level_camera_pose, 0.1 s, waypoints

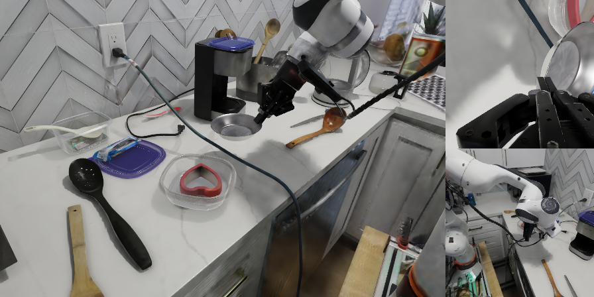R 118 344 702, -52 83 -21, -78 -56 -28, 3. Camera 468, 3 53 85, 100 -6 0
R530586425448583479422444472003

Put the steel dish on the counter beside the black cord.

R533598439445581478425441470000
